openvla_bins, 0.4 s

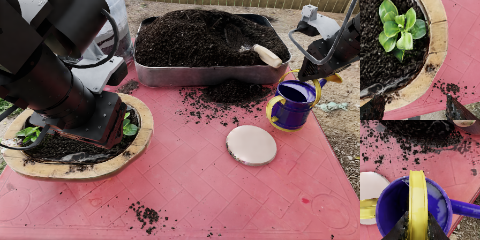R 277 -98 518, -24 38 89, 86 -34 38, 15. L -126 19 378, 9 38 92, 96 21 -19, 57. Camera 470, -1 -69 -73

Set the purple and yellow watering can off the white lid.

130 139 143 129 129 129 0 141 138 157 120 144 148 117
